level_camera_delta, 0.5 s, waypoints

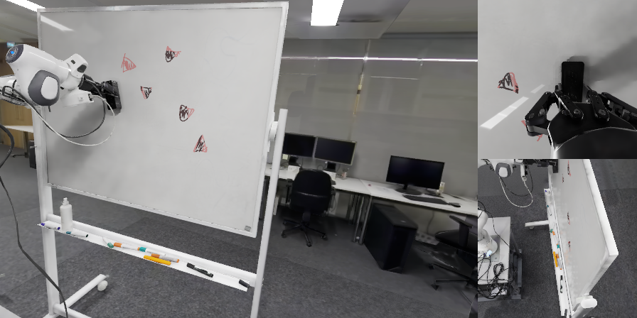R -581 -22 1003, 31 25 92, -94 24 25, 51. Camera 702, 2 20 98, 99 -11 0

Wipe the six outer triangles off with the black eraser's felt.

R546380505498500499460
